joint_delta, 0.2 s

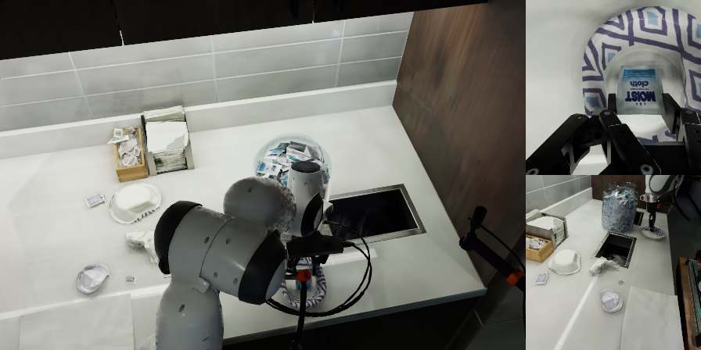R joints -48 9 12 -134 -13 131 -27, 350 -295 41, -26 0 -96, 0 100 0, 47. Camera -359 -95 1322, 63 -8 -77, -13 -99 0

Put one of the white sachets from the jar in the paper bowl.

R500500500500500500500515
